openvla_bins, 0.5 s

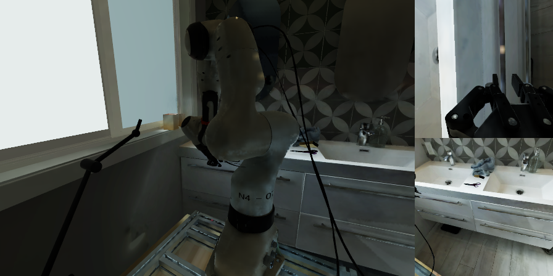R 74 145 1047, 53 65 54, -32 75 -58, 26. Camera 324, -1 -97 -23

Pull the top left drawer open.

129 128 127 128 127 127 79
